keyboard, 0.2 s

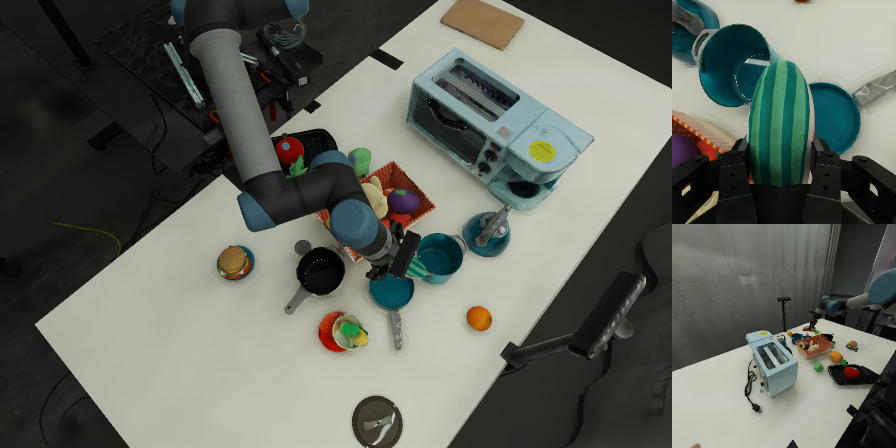R 132 906 374, 36 92 15, -42 31 -85, 42. Camera 1066, 0 89 45, 100 0 0

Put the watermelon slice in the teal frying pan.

> f5 x40
